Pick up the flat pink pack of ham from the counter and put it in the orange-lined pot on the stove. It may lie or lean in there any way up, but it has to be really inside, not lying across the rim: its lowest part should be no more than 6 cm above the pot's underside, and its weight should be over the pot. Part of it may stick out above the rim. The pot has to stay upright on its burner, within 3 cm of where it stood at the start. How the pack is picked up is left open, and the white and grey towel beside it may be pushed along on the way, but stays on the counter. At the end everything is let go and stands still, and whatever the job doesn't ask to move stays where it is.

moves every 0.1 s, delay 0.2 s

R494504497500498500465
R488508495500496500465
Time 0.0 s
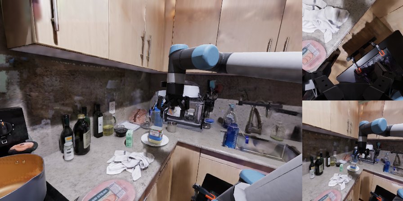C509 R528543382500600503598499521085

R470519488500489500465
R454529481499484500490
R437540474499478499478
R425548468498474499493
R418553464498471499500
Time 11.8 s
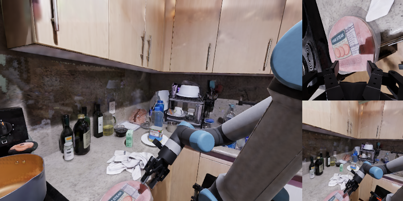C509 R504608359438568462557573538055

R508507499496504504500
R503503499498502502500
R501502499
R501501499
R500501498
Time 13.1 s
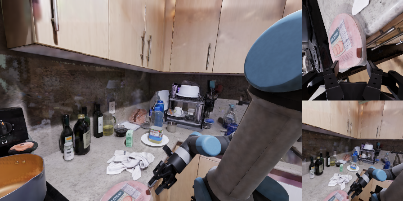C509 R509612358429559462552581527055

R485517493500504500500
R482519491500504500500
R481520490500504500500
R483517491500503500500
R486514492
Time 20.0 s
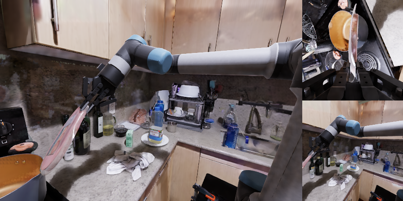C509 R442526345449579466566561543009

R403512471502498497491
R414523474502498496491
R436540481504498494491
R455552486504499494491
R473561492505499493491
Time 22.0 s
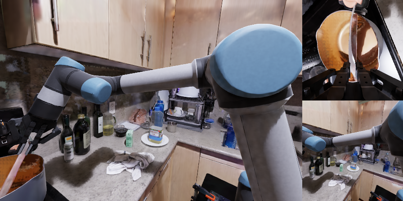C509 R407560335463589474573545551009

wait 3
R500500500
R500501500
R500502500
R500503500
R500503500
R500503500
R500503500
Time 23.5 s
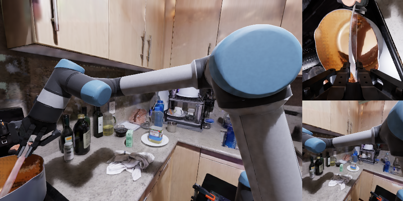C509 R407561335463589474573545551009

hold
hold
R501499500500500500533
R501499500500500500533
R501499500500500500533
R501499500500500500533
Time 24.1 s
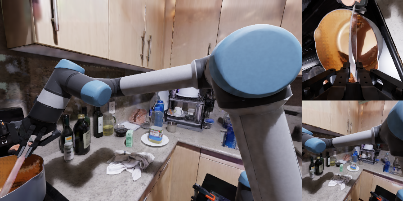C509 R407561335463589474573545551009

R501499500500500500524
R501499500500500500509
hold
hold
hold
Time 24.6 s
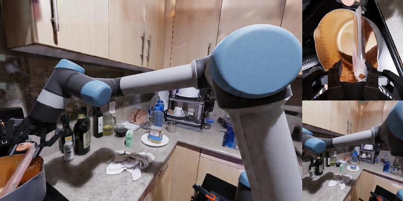C509 R407561335463589474573545551042

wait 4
R501495502500500500528
R503490503500500500528
R509474507500500500528
R514458511500500500528
R518445515500500500516
R521437517
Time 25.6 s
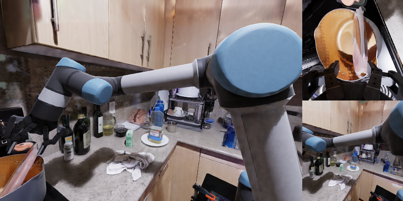C509 R409558336464589474574545551069

R518444515
R515453513
R510467509
R506479506
R503488504
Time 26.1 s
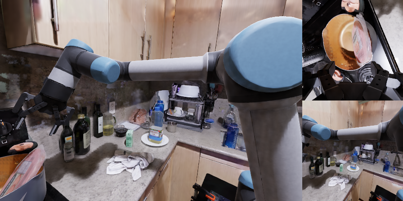C509 R414544339464590474574544551070

R501493503
R499495503
R499496502
R499497502
R499498502
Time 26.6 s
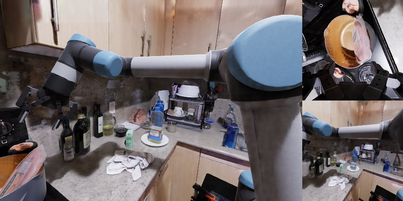C509 R415540340464590474574545551070

hold
hold
hold
hold
R500502499
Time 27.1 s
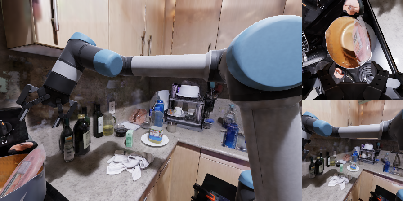C509 R415539341463589474573545551070

R500502499
R500502499
hold
hold
hold
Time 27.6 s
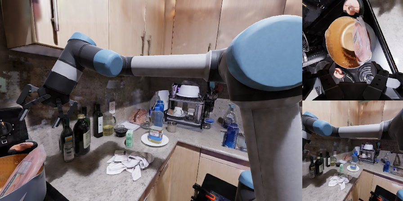C509 R415539341463589474573545551070

hold
hold
hold
hold
hold
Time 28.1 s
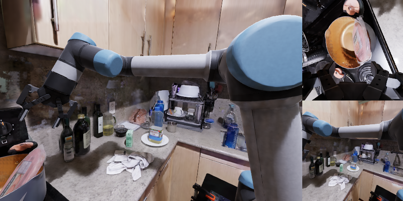C509 R415540341463589474573545551070

hold
hold
hold
hold
hold
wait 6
done
